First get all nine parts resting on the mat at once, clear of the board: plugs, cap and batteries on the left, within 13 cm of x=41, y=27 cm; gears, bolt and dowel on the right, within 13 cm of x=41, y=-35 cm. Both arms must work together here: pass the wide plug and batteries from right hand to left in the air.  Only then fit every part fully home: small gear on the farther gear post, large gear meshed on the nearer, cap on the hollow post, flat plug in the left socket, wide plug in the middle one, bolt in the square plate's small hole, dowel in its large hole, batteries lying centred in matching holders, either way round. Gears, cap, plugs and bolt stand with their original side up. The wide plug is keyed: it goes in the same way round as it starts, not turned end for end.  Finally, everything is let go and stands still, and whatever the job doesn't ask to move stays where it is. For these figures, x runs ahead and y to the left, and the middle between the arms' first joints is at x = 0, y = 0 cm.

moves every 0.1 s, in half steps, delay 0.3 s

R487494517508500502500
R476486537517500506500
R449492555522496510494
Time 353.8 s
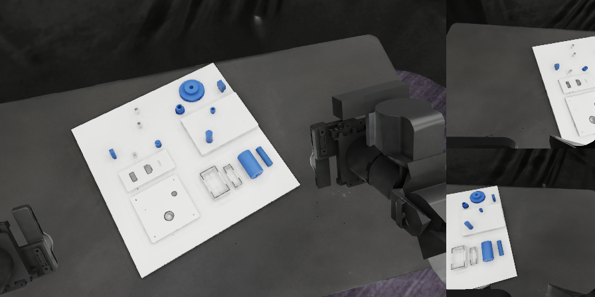C566 R547645314479567571596499528074 L426647276479571567595499531073

R427506568524494510494
R400538573518488509490
R388570574513486507500
R383594567505482505489
R383600561503482503500
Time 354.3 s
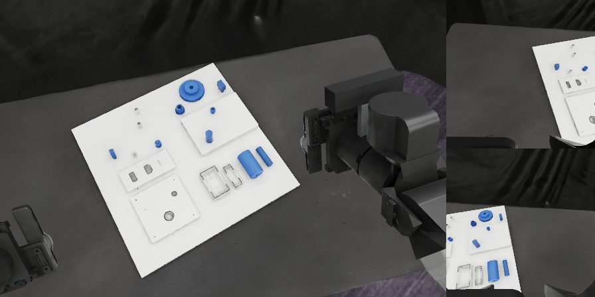C566 R534641324470553579594500535061 L426647276479571567595499531073

R384598557503482503489
R381598552503480503500
R387604547500480500489
R389606544498480499500
R404592537499482498491
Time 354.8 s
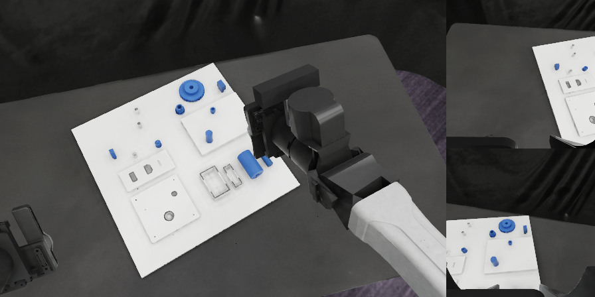C566 R514656334460551576588500547043 L426647276479571567595499531073

R415576532499484498500
R437558519497486497495
R456552509493490496500
R475542500493492496500
R483538494493492496500
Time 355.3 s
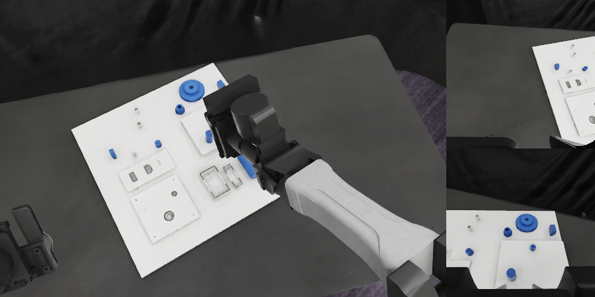C566 R498674341455554571584500554034 L426647276479571567595499531073

R486534490493494496500
R486534490495494495500
R486534490495494495500
R488534491495494495500
R491532494495494497500
R495520495497496497500
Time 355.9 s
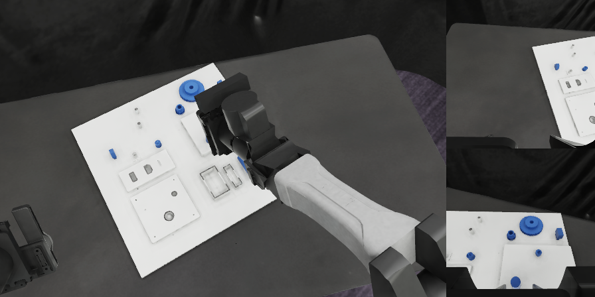C566 R496676342454555570584500555034 L426647276479571567595499531073

R499508498
hold
hold
hold
R496504509
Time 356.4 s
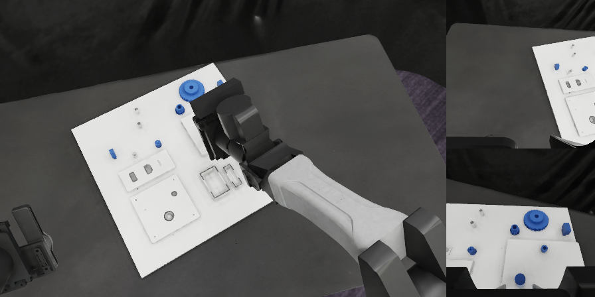C566 R495679341454557568583500556034 L426647276479571567595499531073

R491508518
R487516526
R489520528502500501500
R494518521
R498514516
R500510515
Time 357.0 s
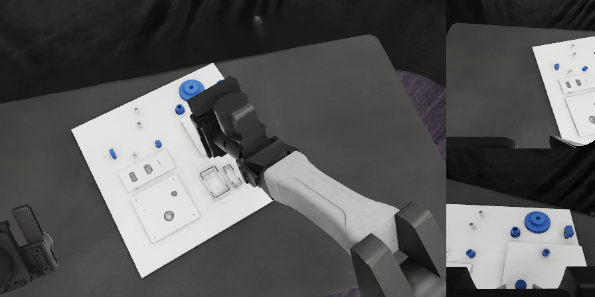C566 R493681343453557567582500557034 L426647276479571567595499531073

R501508513
R504512509
R507516506500502500500
R510522503
R510524501
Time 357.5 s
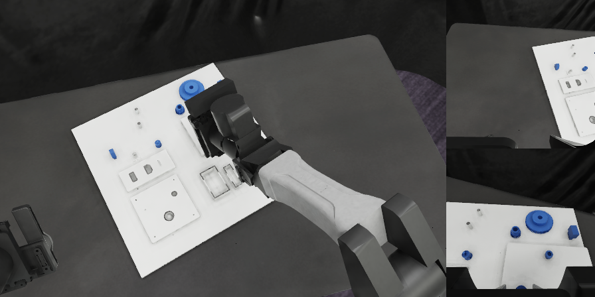C566 R492684345452556568582500558034 L426647276479571567595499531073

R511524499495502497500
R513522497495502497500
R513520497495502497500
R513518497495502497500
R513518497495504497500
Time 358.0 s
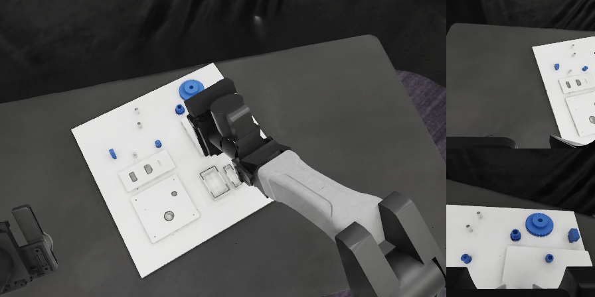C566 R491684346452555568582500558034 L426647276479571567595499531073

R511518497495502497500
R510516494
R510514494
R508512494
R508512494
R506510493
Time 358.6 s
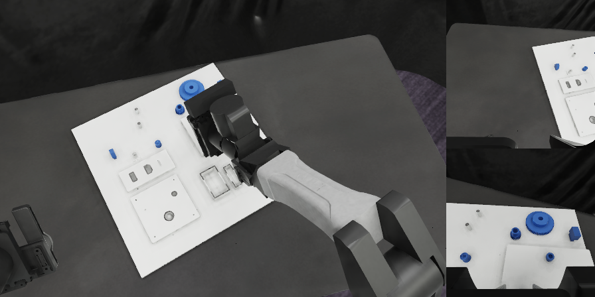C566 R491685345452556568582500558034 L426647276479571567595499531073

R505508495
R505506497
R502502499
hold
hold
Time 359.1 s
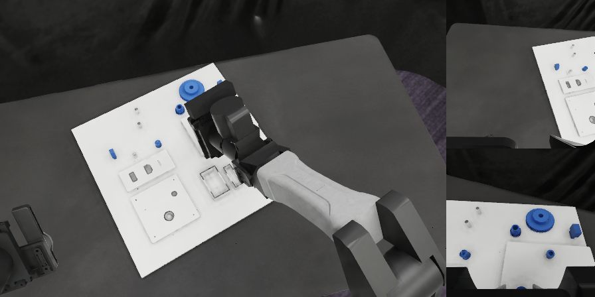C566 R492686345453557567582500558034 L426647276479571567595499531073

hold
hold
R501498502502502501473
R501498502502502501473
R501498502502502501486
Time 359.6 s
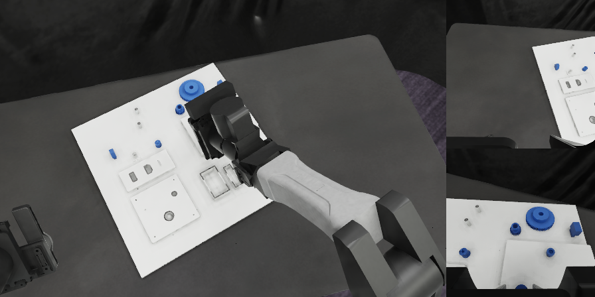C566 R492686344453558567582500558027 L426647276479571567595499531073

R498498499501500502494
R498498499501500502495
R498498499501500502495
R496490501
R496484501
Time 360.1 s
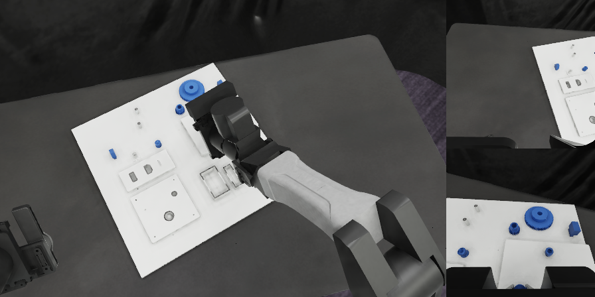C566 R492687345453558567582499557013 L426647276479571567595499531073

R494478500
R491472502500498500490
R491458502
R493442504
R495426505
R495410503
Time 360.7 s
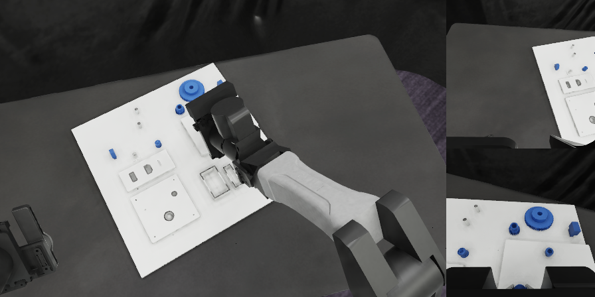C566 R492686345454558567582499557013 L426647276479571567595499531073

R509394504503504503490
R525378507505508505490
R567382520512518509490
R604392537519526513490
R640424543518534511490
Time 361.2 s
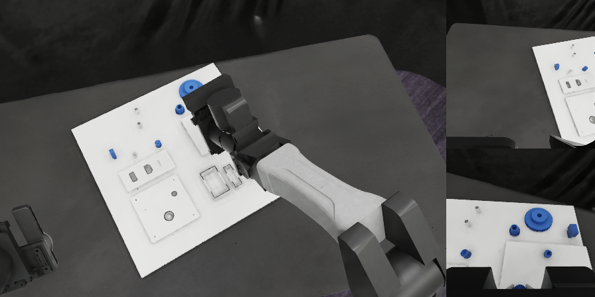C566 R494680344456562565582499557013 L426647276479571567595499531073

R655460538514536508490
R654476536513536507490
R648474536514534508490
R630462542523532508490
R614450548529528509490
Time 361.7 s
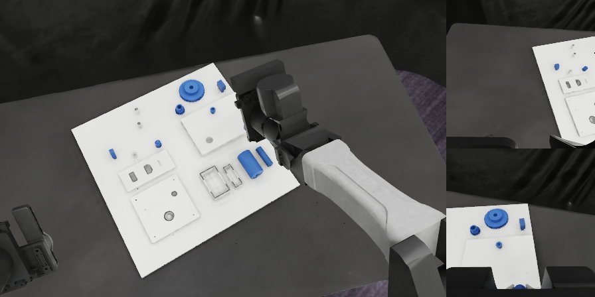C566 R524679349471562573593500537013 L426647276479571567595499531073

R566458542529518509490
R530472537527510507490
R502486525521502506490
R492504516515500504490
R492514508508500502490
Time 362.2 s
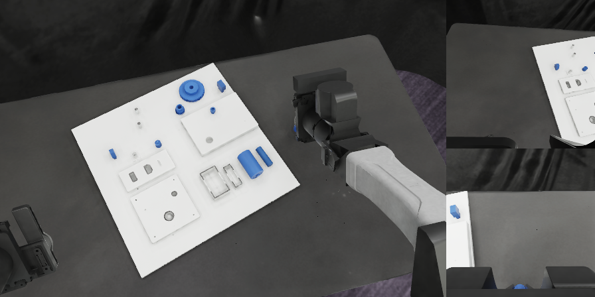C566 R544684353483560578598500522013 L426647276479571567595499531073

R496526501500500500490
R495514503
R492498508
R492498508
R492498508
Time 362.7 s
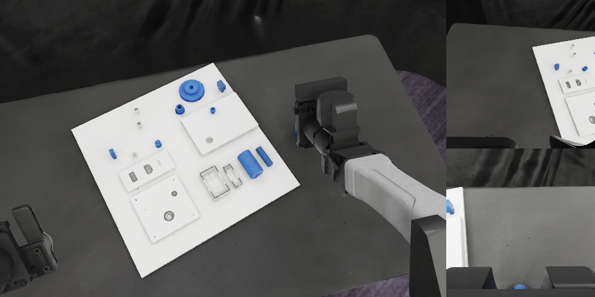C566 R545688352483559579598500522013 L426647276479571567595499531073

R492498508
R492498508
R494498507
R495498505
R495498503
R496498501
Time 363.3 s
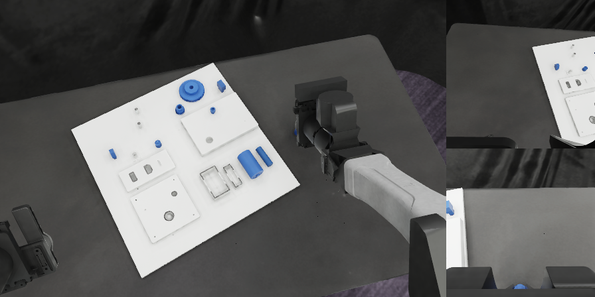C566 R544688353482558579598500522013 L426647276479571567595499531073

R496498501
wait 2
R500498500499500502524
R500498500499500502524
R500498500499500502521
R500496500
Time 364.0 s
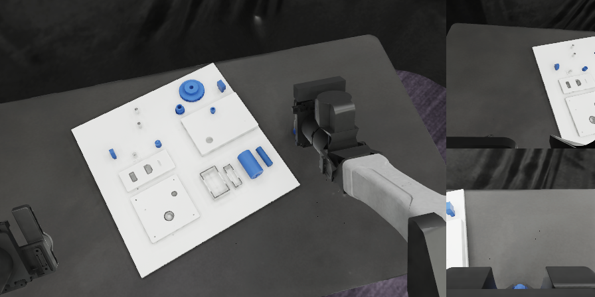C566 R544688353482558580598499522015 L426647276479571567595499531073

R499494502
R501494502
R501494502
R501494502
R501494502
R502482501
R502468501
R502452501
R502432501
R502418501
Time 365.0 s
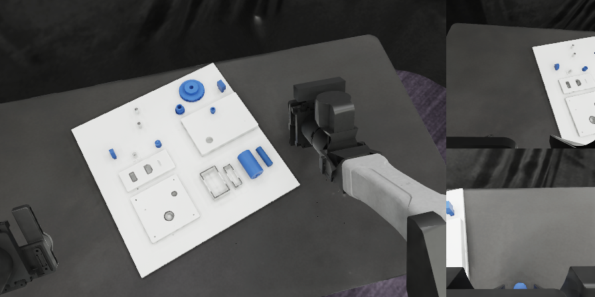C566 R544689353483559579598500522037 L426647276479571567595499531073

R502406499506500500500
R496400499506500500500
R490400497
R448428501506492500500
R408456505506484502500
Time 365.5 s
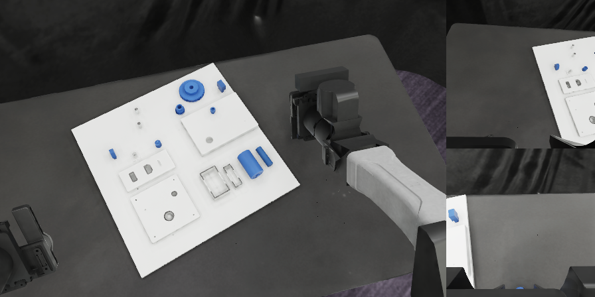C566 R543680354483559579598500522037 L426647276479571567595499531073

R372492506504476501495
R359522511502472501495
R360552513497474497500
R365564512495474497500
R380548516498478499500
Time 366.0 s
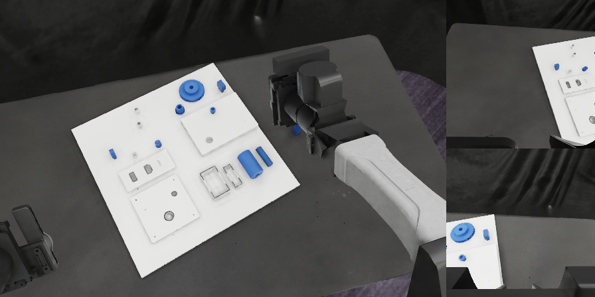C566 R524670356471555579594500534030 L426647276479571567595499531073

R392530517502480501500
R424512515504486501500
R446506515504490501500
R473504509
R488504507
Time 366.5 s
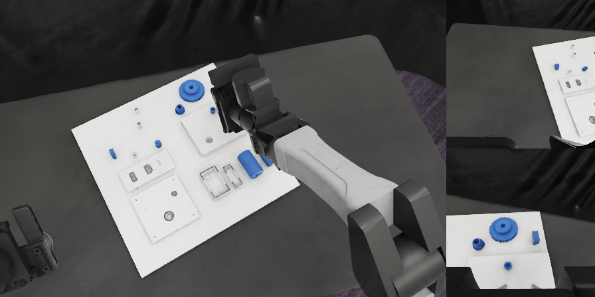C566 R500682358461558571588500548031 L426647276479571567595499531073

R495506503
R496506501
R496508501
R495506503
R495506503
R496504501
hold
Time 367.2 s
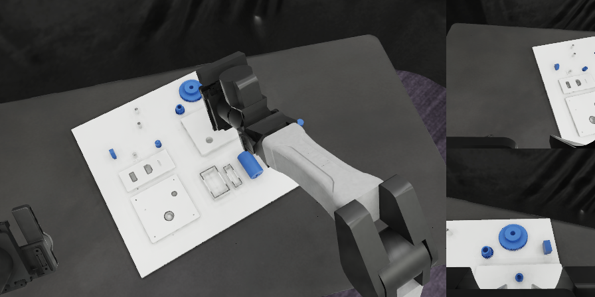C566 R497682359459557571587500549031 L426647276479571567595499531073

hold
hold
R496502509
R493508519
R490514524502500499500
R492520523
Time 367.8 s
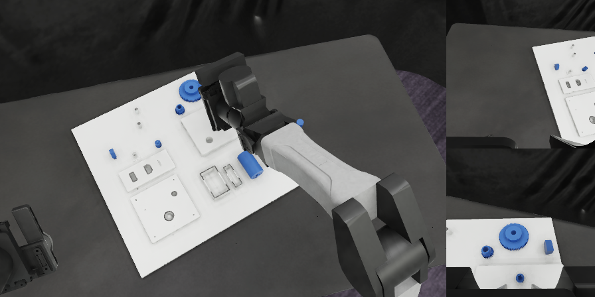C566 R497683359459558571587501550031 L426647276479571567595499531073

R495520519502500499500
R496516514
R499512512
R497506512
R497506512
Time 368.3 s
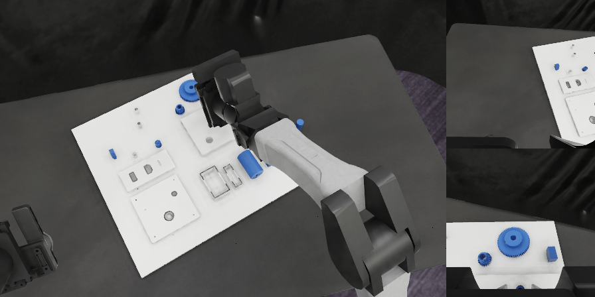C566 R495687362459558570586500550031 L426647276479571567595499531073

R499506510506502502500
R500506508
R500504506
R501506504
R503508503
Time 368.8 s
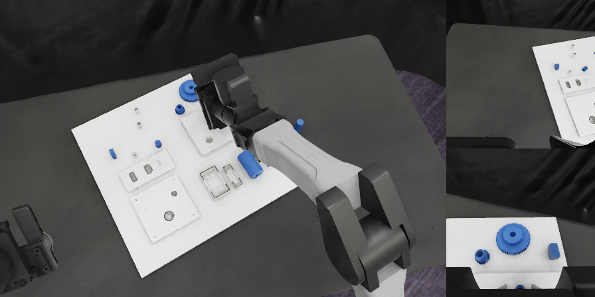C566 R494688363459558570586500550031 L426647276479571567595499531073

R504510501
R504510501
R504510501
R504512499
R507512498
